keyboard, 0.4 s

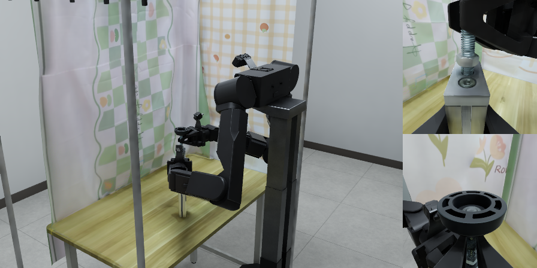R -84 623 1632, -78 -1 -63, -63 -1 78, 11. L -85 712 1630, 4 0 100, 100 0 -4, 30. Camera 979, 0 34 94, 100 0 0

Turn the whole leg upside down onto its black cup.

R> a3 f6 s1 e15 l1 x11 L> a2 x30
